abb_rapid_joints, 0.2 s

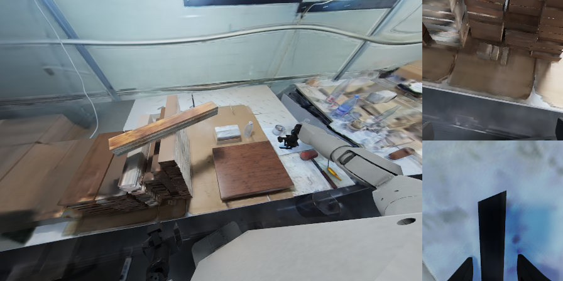R joints -14 -59 22 44 20 1 65, 431 -774 27, 0 0 -100, 86 -50 0, 32. L joints -51 7 -2 -140 4 44 -2, 275 202 181, 70 -6 -71, -9 -100 0, 89. Torso joints -38. Base. Head -25 52. Camera 179 26 825, 57 -26 -78, -42 -91 0
T_ROB_R: MoveAbsJ [-14.0,-58.5,21.9,44.5,19.8,0.8,64.8], vmax, fine, tool0;
T_ROB_R: g_MoveTo 32.4;
T_ROB_L: MoveAbsJ [-51.3,6.9,-2.2,-140.3,4.1,43.8,-2.2], vmax, fine, tool0;
T_ROB_L: g_MoveTo 89.3;
Set_torso [-37.9];
Set_base [0.0,0.0,0.0];
Set_head [-24.9,51.6];

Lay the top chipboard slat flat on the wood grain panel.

T_ROB_R: MoveAbsJ [-13.7,-58.7,21.8,45.5,19.6,0.3,65.2], vmax, fine, tool0;
T_ROB_R: g_MoveTo 34.3;
Set_head [-24.9,51.5];
